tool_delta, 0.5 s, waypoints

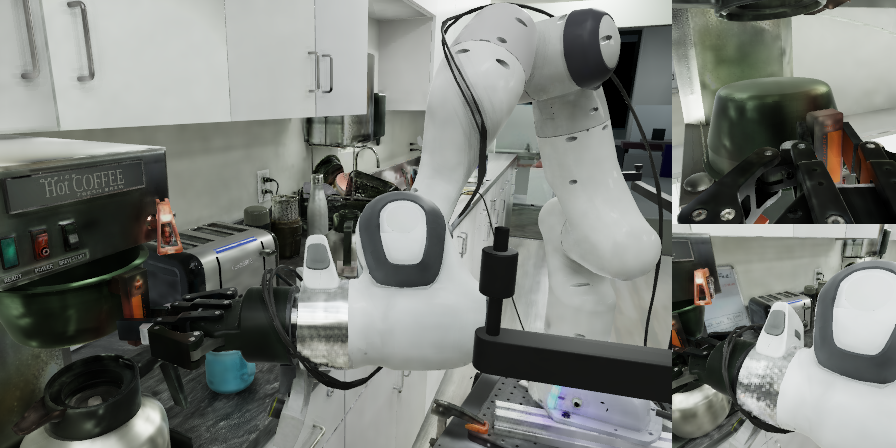R -202 218 432, -100 4 9, -9 -2 -100, 27. Camera 492, 0 25 97, 100 0 0

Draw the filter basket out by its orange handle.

R504517462500502498521
